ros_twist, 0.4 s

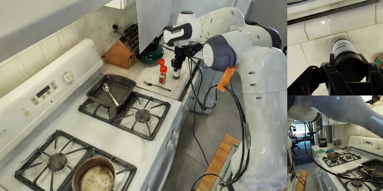R 548 -476 77, 0 0 -100, 7 100 0, 45. Camera 151 396 783, 43 -56 -71, -79 -61 0

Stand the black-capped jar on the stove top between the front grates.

twist: {linear: {x: -0.035, y: 0.100, z: 0.078}, angular: {x: 0.00, y: 0.00, z: 0.00}}
gripper: {position: 0.006}
